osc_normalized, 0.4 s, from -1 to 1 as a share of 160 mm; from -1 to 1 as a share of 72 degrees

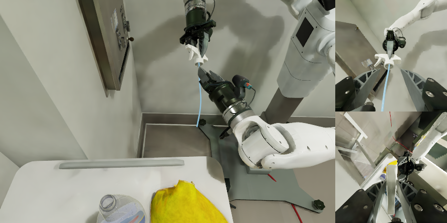R 520 208 205, -5 90 -44, -69 29 67, 19. L 492 271 183, 40 -92 3, -73 -34 -60, 50. Camera 598 825 651, 2 -63 -77, -100 -4 0

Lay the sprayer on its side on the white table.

[0.000, 0.000, 0.000, 0.000, 0.000, 0.000, 1.00, 0.017, -0.020, 0.005, 0.001, -0.001, 0.002, -0.28]
